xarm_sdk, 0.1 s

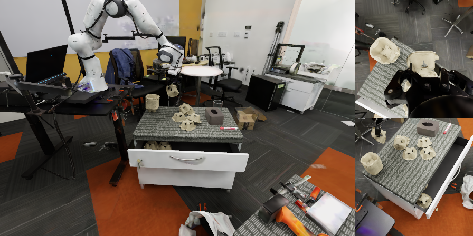R 562 183 206, -20 30 -93, 80 61 3, 73. Camera 817 -1062 598, -15 87 -47, 99 17 0
arm.set_servo_cartesian([561.9, 183.1, 205.6, 178.4, -21.1, 127.8])
arm.set_gripper_position(699)

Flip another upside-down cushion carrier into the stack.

arm.set_servo_cartesian([561.5, 184.0, 211.6, 176.8, -21.6, 127.9])
arm.set_gripper_position(696)
